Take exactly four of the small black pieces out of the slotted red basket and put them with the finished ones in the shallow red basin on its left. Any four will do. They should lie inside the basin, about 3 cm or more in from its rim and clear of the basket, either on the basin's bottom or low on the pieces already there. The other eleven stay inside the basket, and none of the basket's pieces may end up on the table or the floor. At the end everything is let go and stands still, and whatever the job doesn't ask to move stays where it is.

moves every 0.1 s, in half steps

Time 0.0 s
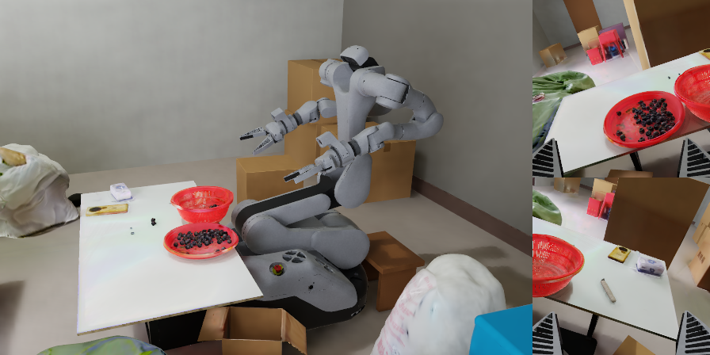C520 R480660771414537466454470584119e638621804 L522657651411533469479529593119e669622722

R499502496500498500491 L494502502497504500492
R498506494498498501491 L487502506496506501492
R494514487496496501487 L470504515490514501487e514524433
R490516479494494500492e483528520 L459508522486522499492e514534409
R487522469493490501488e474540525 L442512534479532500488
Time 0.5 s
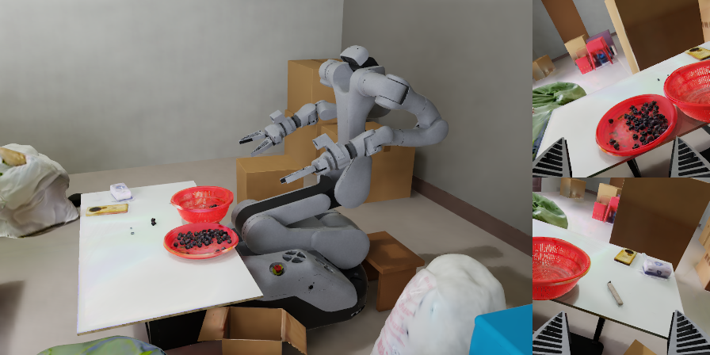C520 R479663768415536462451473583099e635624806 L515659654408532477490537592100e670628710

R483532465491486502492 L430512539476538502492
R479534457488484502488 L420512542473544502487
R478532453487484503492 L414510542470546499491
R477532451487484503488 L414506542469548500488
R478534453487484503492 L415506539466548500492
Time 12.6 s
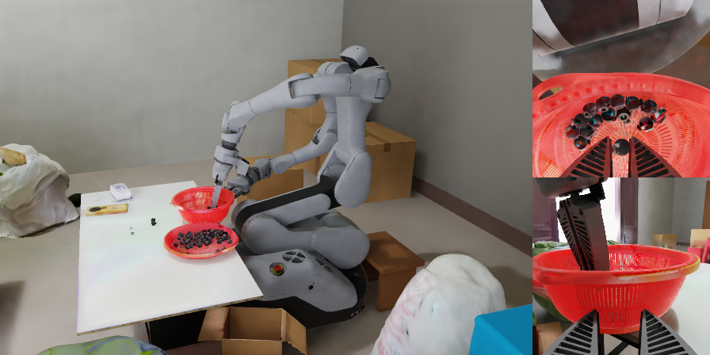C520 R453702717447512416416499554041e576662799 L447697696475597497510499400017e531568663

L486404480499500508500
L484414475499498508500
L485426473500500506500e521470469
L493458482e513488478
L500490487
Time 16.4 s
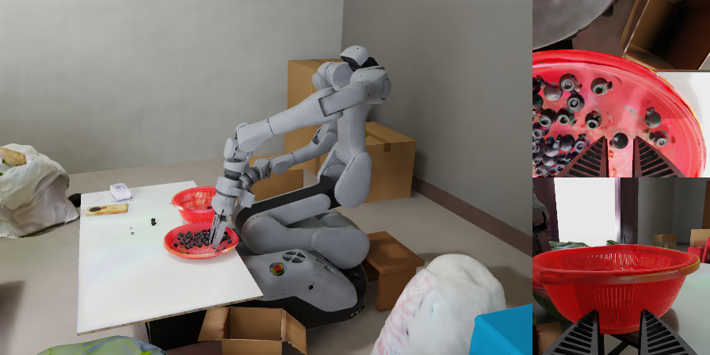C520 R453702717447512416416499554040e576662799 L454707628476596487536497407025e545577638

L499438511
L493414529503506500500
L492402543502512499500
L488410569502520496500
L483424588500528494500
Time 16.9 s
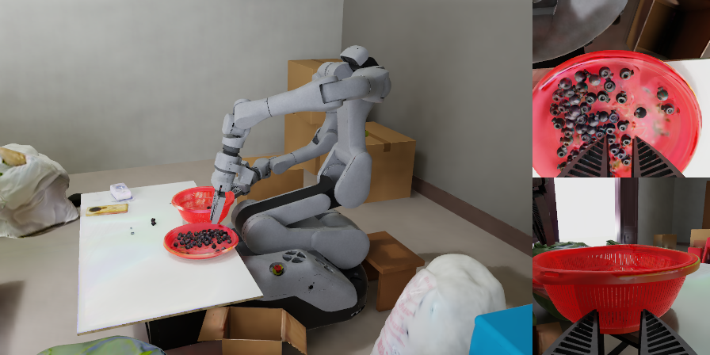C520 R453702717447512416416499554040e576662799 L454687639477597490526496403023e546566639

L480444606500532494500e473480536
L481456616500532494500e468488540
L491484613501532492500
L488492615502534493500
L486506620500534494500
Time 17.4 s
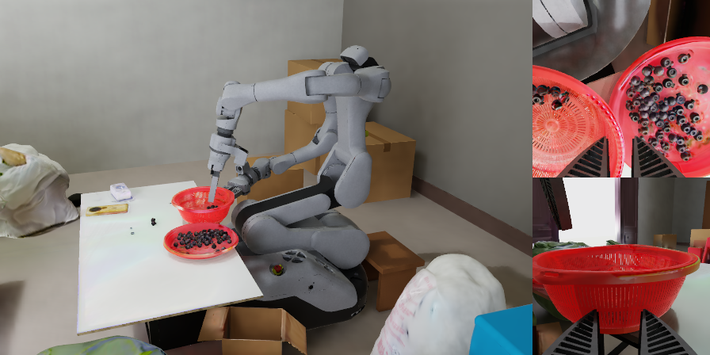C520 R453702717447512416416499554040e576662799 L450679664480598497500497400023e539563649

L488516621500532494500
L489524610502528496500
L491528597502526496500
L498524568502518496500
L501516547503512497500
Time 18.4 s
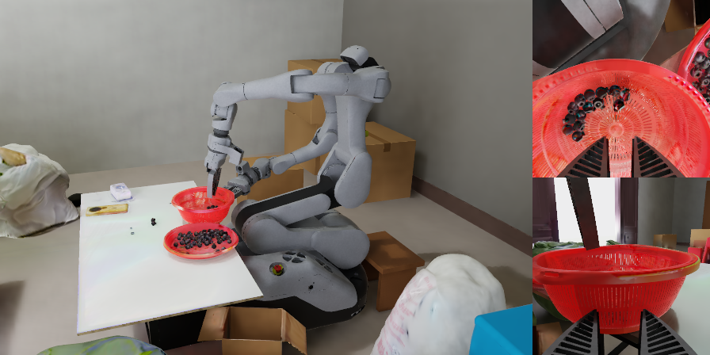C520 R453702717447512416416499554040e576662799 L447685690484599502475498403023e530565668

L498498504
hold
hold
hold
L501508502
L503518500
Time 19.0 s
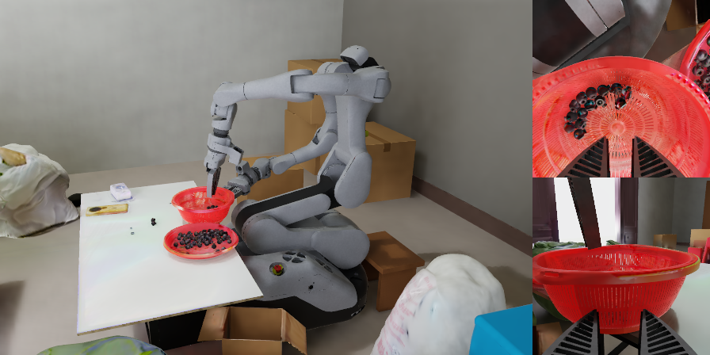C520 R453702717447512416416499554040e576662799 L446686691484599503475498403023e530566668

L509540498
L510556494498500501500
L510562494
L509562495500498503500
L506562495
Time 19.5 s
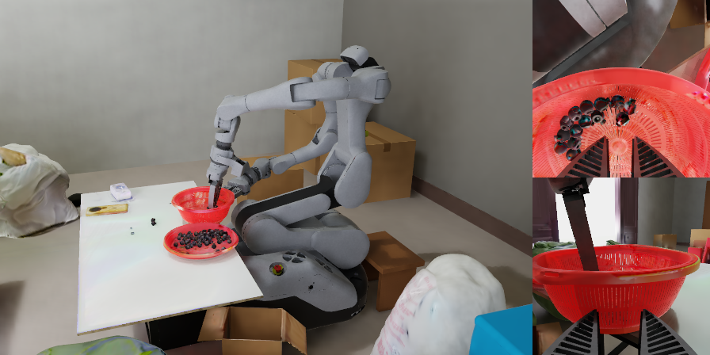C520 R453702717447512416416499554040e576662799 L447698691481598502475497403023e529572665

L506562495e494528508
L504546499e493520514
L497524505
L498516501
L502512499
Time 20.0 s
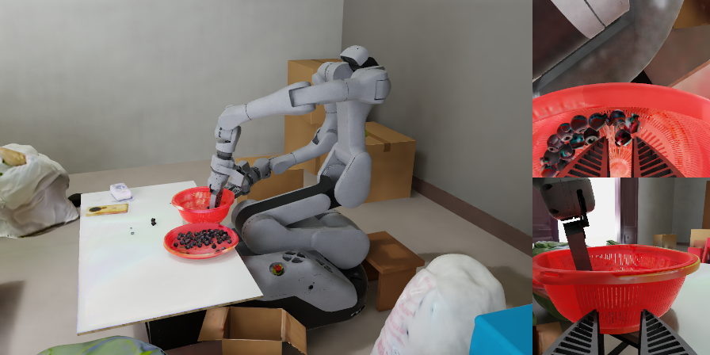C520 R453702717447512416416499554040e576662799 L448706691482598502476498403023e529576666

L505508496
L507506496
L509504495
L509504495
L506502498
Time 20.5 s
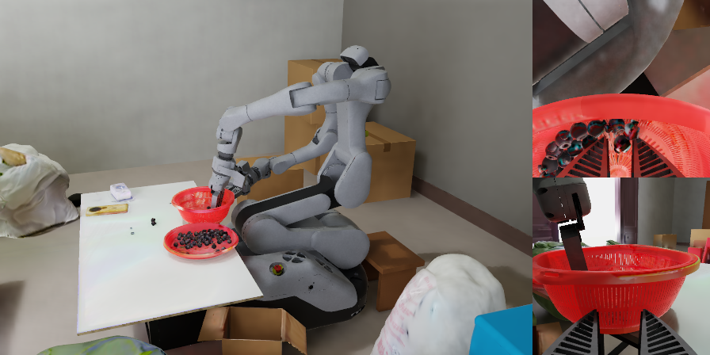C520 R453702717447512416416499554040e576662799 L449707690482598502475497403023e529576665

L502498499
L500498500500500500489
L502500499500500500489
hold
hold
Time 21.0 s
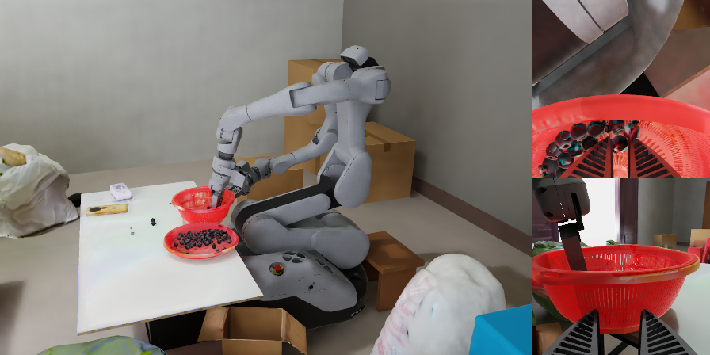C520 R453702717447512416416499554040e576662799 L449707690482598502475497403015e529575664

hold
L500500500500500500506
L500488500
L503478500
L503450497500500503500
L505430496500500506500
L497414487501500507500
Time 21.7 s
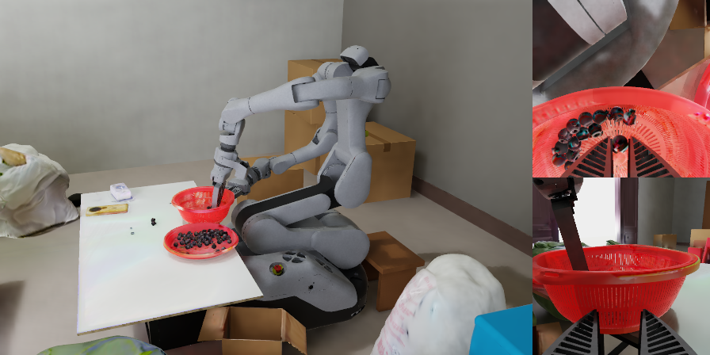C520 R453702717447512416416499554040e576662799 L450696690479598502475497403015e532570660

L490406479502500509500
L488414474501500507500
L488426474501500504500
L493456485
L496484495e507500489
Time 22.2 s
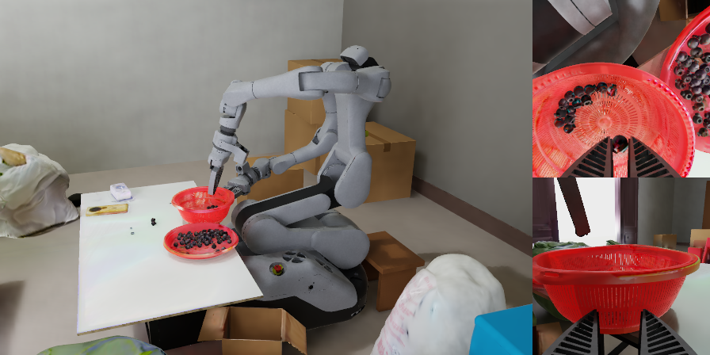C520 R453702717447512416416499554040e576662799 L448680686475597503476497403015e536561654

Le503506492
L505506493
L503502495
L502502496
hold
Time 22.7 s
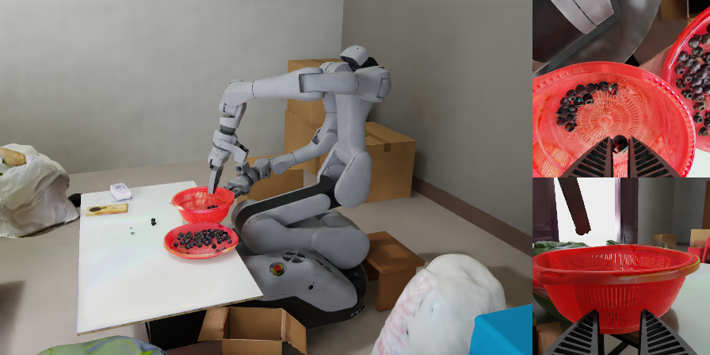C520 R453702717447512416416499554040e576662799 L448680685475597503476497403015e537562653

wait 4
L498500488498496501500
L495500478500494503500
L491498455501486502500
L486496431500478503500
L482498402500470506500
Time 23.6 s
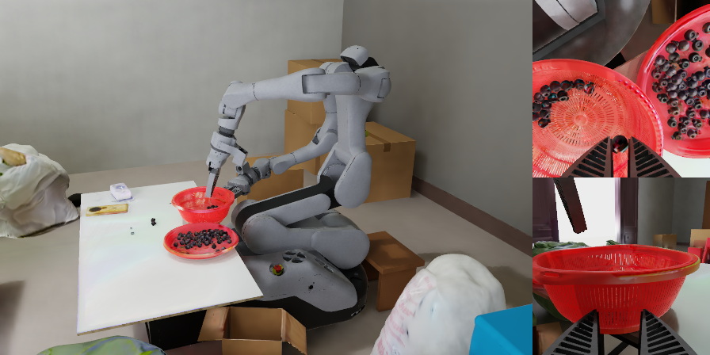C520 R453702717447512416416499554040e576662799 L445679674473596499487495401015e539562650

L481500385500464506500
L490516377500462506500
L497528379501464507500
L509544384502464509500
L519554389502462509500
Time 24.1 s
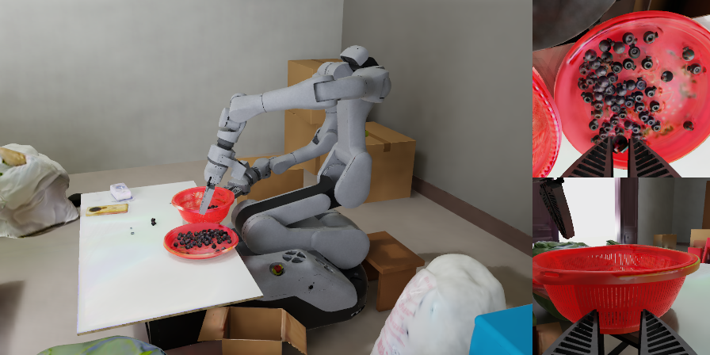C520 R453702717447512416416499554040e576662799 L444685643468594489519495402015e544567641

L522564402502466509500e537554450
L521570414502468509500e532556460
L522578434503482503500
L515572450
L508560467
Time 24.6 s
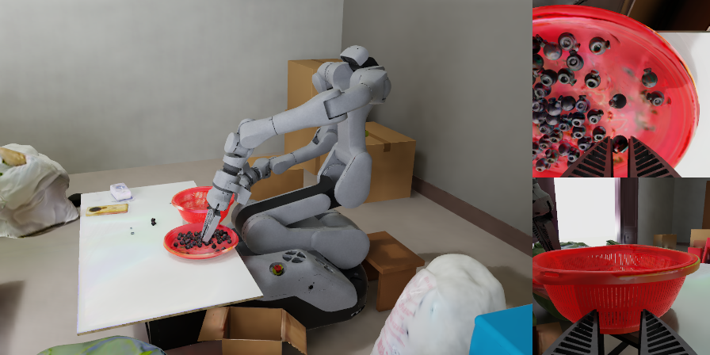C520 R453702717447512416416499554040e576662799 L447701625466593485535497406015e549577634

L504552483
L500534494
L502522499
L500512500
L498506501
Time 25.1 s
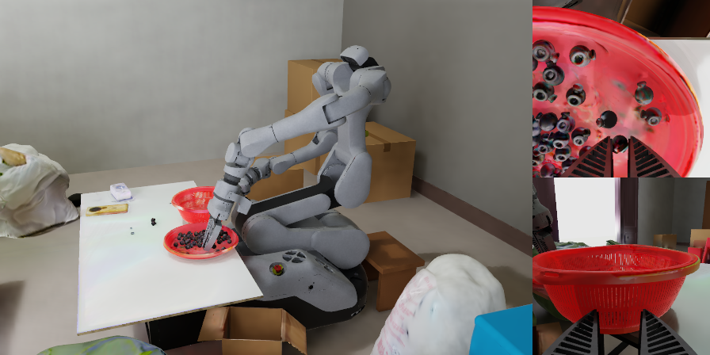C520 R453702717447512416416499554040e576662799 L448707623467593485535497406015e548581635

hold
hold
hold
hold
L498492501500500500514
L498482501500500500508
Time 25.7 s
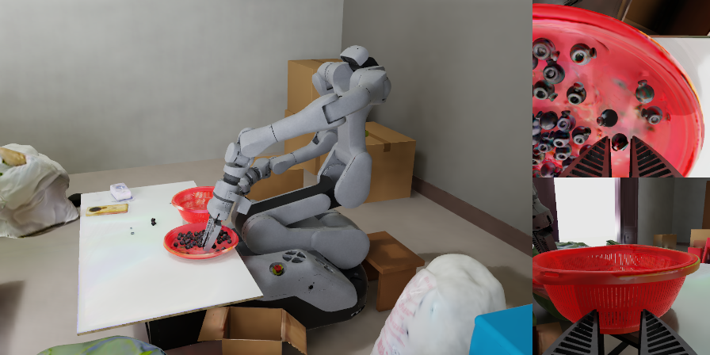C520 R453702717447512416416499554040e576662799 L448707623466593484535497406022e548580635

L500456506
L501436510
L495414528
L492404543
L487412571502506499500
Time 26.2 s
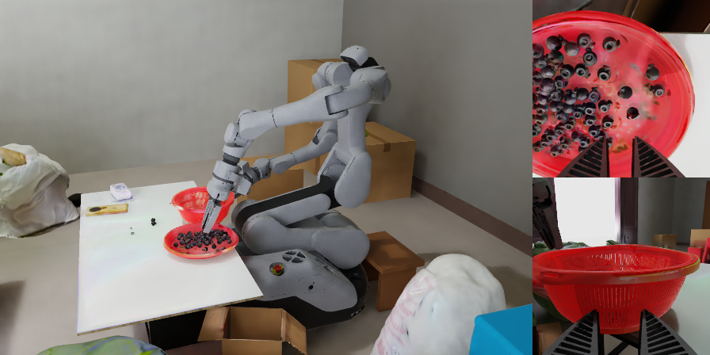C520 R453702717447512416416499554040e576662799 L447690630467593485535497406023e550573634

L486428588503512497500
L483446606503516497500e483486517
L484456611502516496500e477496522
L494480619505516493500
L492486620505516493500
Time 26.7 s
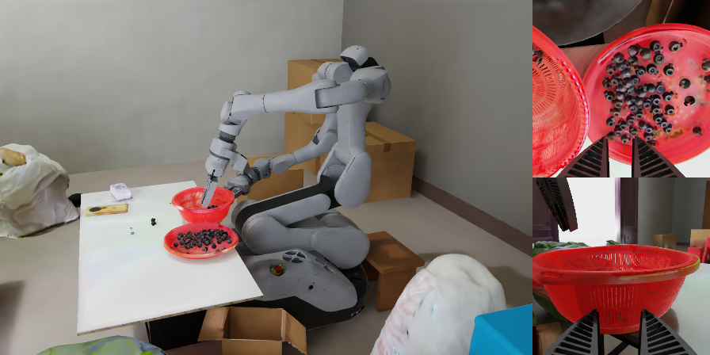C520 R453702717447512416416499554040e576662799 L444679653469594490525498403023e546569638

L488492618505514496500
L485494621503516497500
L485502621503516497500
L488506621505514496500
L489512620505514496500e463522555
